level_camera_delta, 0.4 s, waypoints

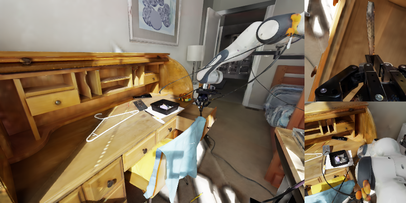R 395 427 940, -8 99 -13, -94 -3 33, 9. Camera 404, -1 35 94, 100 2 0

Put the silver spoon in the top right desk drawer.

R507565522501498497491
